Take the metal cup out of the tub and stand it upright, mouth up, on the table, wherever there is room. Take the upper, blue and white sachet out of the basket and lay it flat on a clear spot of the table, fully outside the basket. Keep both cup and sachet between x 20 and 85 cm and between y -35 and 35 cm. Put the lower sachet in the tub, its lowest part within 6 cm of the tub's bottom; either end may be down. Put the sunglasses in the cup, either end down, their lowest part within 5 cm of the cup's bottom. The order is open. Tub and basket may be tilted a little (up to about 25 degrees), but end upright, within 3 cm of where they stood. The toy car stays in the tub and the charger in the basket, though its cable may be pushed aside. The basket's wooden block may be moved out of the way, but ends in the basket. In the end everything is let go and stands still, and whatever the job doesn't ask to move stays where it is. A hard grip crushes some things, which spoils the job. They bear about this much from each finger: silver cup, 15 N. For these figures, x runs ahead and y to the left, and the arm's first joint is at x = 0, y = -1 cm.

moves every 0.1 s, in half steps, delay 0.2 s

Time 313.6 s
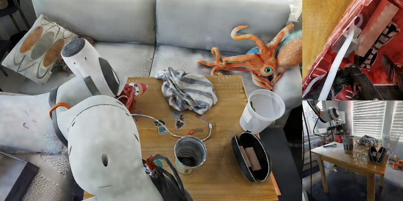C557 R475700368524596511462499593042e491596253

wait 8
R501502498
R501506498
R501512498
R502516501
R502514501
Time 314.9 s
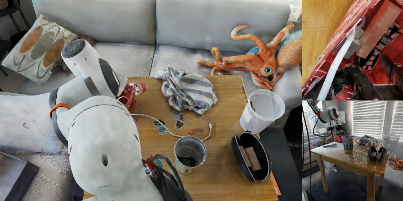C557 R475701367524597510462500593042e491596253

R501510506
R500508507
R501506508
R501506508
